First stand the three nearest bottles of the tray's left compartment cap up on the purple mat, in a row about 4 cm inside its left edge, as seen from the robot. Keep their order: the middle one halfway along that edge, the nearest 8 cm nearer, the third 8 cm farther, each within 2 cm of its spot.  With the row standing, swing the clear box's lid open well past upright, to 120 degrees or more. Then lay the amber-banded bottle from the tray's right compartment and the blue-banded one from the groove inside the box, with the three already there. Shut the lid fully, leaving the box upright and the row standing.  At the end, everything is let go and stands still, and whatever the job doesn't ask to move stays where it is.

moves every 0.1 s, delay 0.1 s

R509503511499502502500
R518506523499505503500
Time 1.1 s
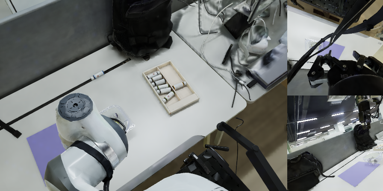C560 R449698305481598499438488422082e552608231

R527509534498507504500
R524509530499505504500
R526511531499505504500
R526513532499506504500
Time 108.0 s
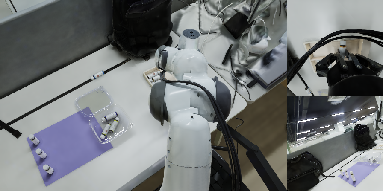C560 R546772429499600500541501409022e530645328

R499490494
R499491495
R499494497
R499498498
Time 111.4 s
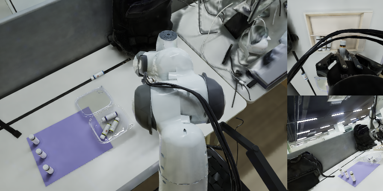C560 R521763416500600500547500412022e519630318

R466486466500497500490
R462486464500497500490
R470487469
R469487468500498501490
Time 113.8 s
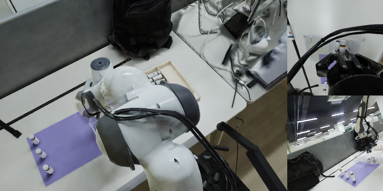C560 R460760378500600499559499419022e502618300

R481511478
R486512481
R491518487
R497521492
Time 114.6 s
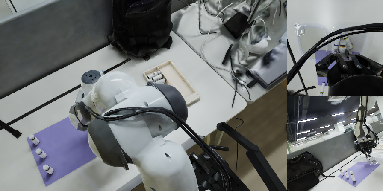C560 R453769371500600499559499419022e497621302

R500507499
R499507499
R499508499
R499509499
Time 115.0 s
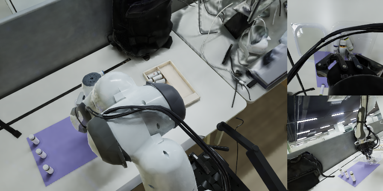C560 R454771371500600499559500419022e496622303

R499508500
R499505500
R499502500
hold
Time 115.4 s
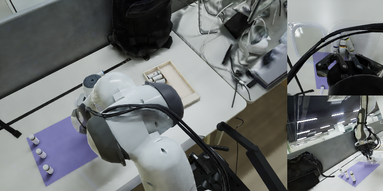C560 R454774371500600499559499419022e496624304

hold
hold
hold
hold
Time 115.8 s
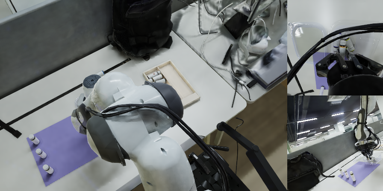C560 R454774371500600500559500420022e495624304

hold
hold
hold
hold
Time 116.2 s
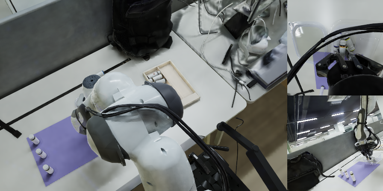C560 R453774371500600500560500420022e495624304

hold
hold
hold
hold
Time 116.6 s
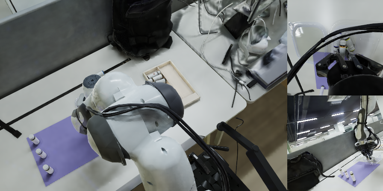C560 R453774371500600500559500420022e496624304

hold
R500499499500500500514
R500499499500500500514
R500499499500500500514
R500499499500500500507
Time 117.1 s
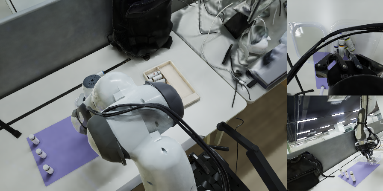C560 R453774371500600500560500420032e496624304

hold
hold
hold
hold
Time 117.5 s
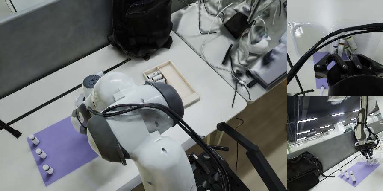C560 R453774371500600500560500420036e496624304

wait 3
R501480499
R500460500
R498447512499500504500
R497441524497500508500
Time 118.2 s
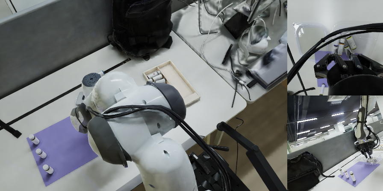C560 R453769372499600501560501420036e497622302

R496453534497500510500
R495468542496500510500
R491483543496500509500
R486494545497499509500
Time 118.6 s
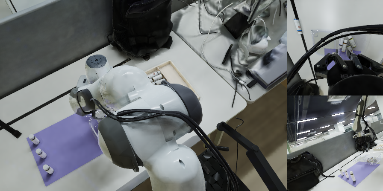C560 R453753381492600501558506419036e503617299

R482501548497499508500
R481506549497499508500
R481510552498499507500
R481512554499499507500
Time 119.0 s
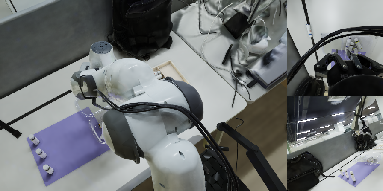C560 R451749392486599502556509418036e505619303

R481513553499499506500
R481515553500499505500
R481517554501499504500
R482518553501499503500
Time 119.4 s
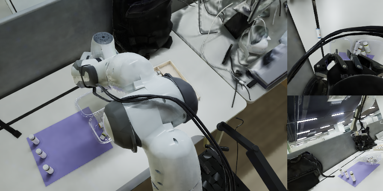C560 R448750407482598505555514418036e504627312

R483522554502499502500
R486524555503499500500
R487526554504499499500
R488531553505499497500
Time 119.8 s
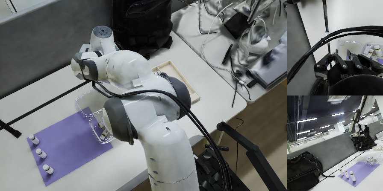C560 R444752421480597509553519418036e501636318

R487534550506499495500
R487535546506499495500
R488531536504499495500
R490531529503500496500
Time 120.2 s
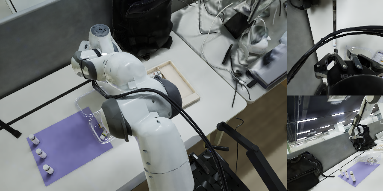C560 R442757433482597516554523419036e498647324

R492530524502500497500
R494530520501500497500
R495528517500500497500
R496526514500499497500
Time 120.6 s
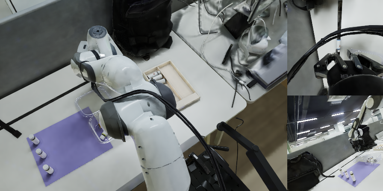C560 R440762439483597519554525420036e496656326

R496524512500499497500
R496522510500499497500
R497522508500500497500
R497522508500500497500
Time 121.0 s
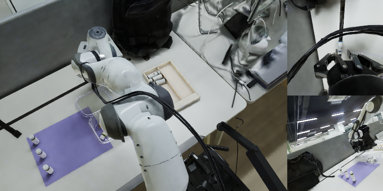C560 R439765442484597520554525420036e495661328

R497521506500500497500
R498518504
R498516503
R499514501
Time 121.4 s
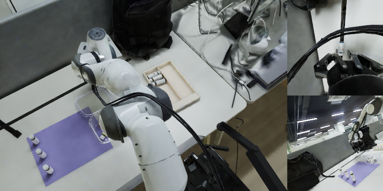C560 R439767444484597521554526420036e494665328

R499513501499499497500
R500514500499499497500
R499512501
R498508501
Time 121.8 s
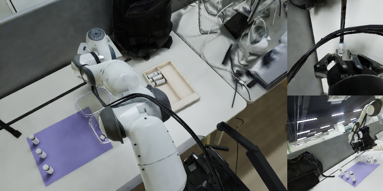C560 R439769444485597520555525420036e494666329

R499503502
hold
R501497501
R501497500
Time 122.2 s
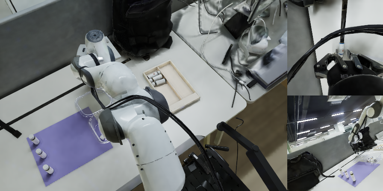C560 R438771444487597520555524420036e493669329

R501499499
R501500498
R501500498
R501500498
R501500498
R501500498
R501500498
R501500498
R501500498
R500499498
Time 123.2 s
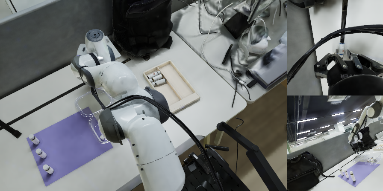C560 R438771445487597520555524420036e493669329

R500499498
R499498499
R499498499
R499498499
R499498499
R499498499
hold
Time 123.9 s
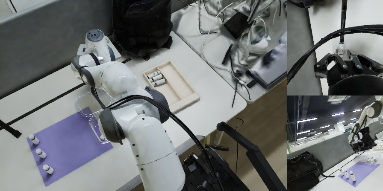C560 R438771444487597520555524420036e493669329

hold
hold
hold
hold
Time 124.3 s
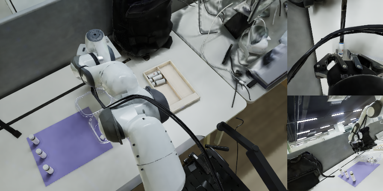C560 R438771444487597520555524420036e493668329

hold
R499503501
R498506500
R497507500500499500500
R497509500
R497511501
R497512501
R497513503
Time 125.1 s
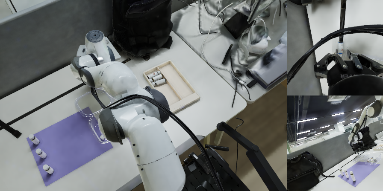C560 R438772443486597519555523420036e493669329

R497515505
R496514506
R496515508
R495515509
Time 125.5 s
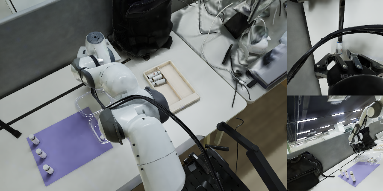C560 R438774442487597518556522420036e493669329

R495514510
R495513511
R494513511
R494512511
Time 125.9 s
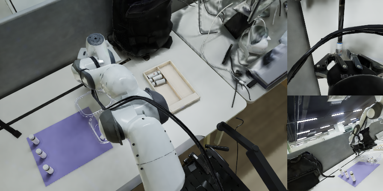C560 R438776442487597518556522420036e493671329

R494512510
R495512509
R495511508
R495511508
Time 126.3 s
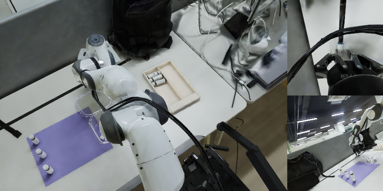C560 R438778443486597518555523420036e493674329

R495511508
R495511508
R495511507
R496510506
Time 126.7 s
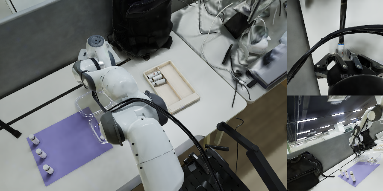C560 R437780444486597519555524420036e493676329

R500500500500500500500
R500500500
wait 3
R500501500
R500501500500500500464
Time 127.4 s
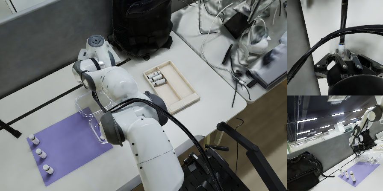C560 R437779444486597519555524420036e493677329

R500501500500500500464
R500501500500500500468
R500502499500500500476
R501502499499500500478
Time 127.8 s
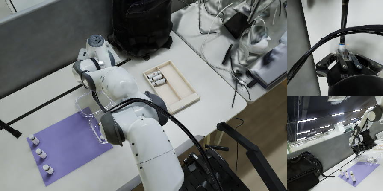C560 R437779445485597520555525420022e493676329

R501502499499500500478
R501502499499500500478
R501502499
R501502499
R501502499
R501502499
R502493497
R503484495
R505474493
R505465491
R503468492
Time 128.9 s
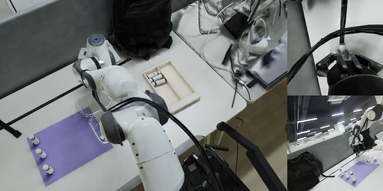C560 R438777444486597519555524420022e493674329

R501475493
R499484494
R498490495
R498493497
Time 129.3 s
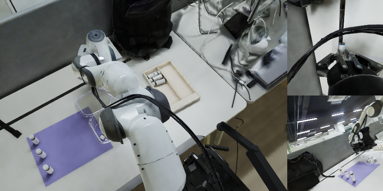C560 R439772443486597518555523420022e493668329

R497492499
R497491500
R497492502
R498496502
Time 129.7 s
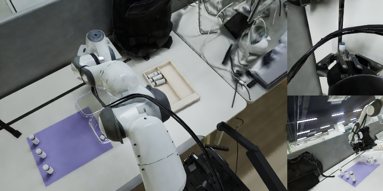C560 R439771442486597518555523420022e494666329

R499499502
R499502501
R500502501
hold
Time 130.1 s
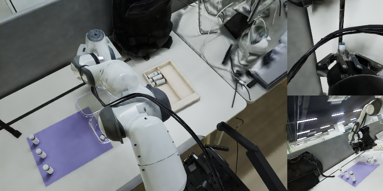C560 R439770442486597519555524420022e494665328

hold
hold
hold
hold
hold
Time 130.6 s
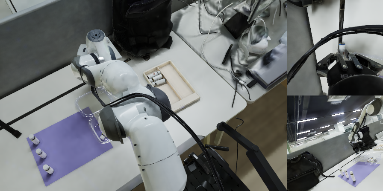C560 R439770442486597519555524420022e494665328

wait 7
R504483489499497498490
R509467477498494497490
R514462464497493496490
R519462452496493496490
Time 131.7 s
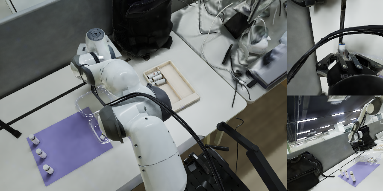C560 R439766441485597519558524422022e494661327

R523467444495493495490
R525475440495493495490
R527480438496494495490
R527484438496494495490
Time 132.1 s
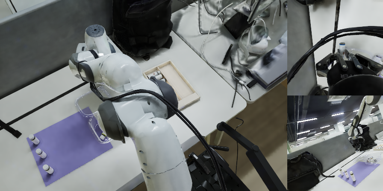C560 R442758432487598515563520425022e496648323

R528486438497493495490
R528487439497493495490
R528487441498493495490
R528488442498493495490
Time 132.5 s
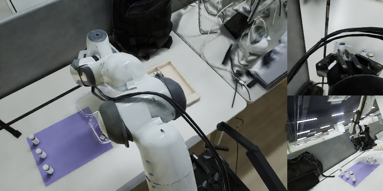C560 R448754416489599510568515428022e499634316

R528488442499493495490
R528489443499493495490
R528490444499493495490
R528491445499493495490
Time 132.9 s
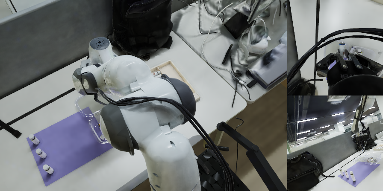C560 R454753401492599506573510432022e503624308

R528492446499493495490
R527494446499492495490
R527496447499492495490
R526497448500493495490
